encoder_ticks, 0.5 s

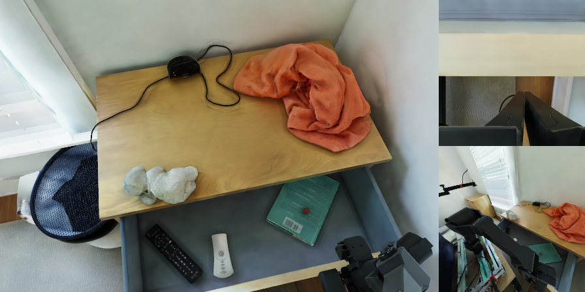R joints -60 124 72 -38 1 -69, 181 -321 -51, 0 -2 -100, 15 -99 2, 0. Camera 155 2 753, 46 -2 -89, -6 -100 0
1363,3460,2870,1619,2057,1264,0

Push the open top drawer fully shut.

1398,3458,2863,1661,2019,1293,0
